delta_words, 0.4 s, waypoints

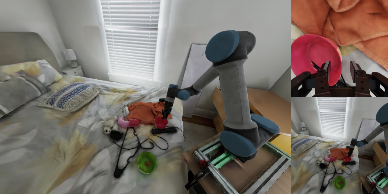R 199 655 638, -17 92 -35, 69 37 63, 36. Camera 696, 2 57 82, 100 -3 0

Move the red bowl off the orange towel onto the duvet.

R left 4 down 20 near 8 tipaway 0 open 1
